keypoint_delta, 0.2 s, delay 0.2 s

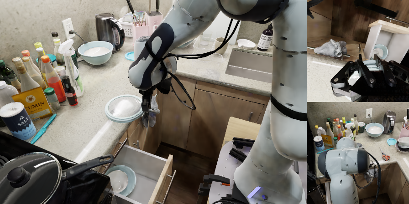R -26 642 699, 2 100 -1, -15 0 -99, 41. Camera 674, 0 65 76, 100 0 0

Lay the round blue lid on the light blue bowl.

R561491436491500463500501542
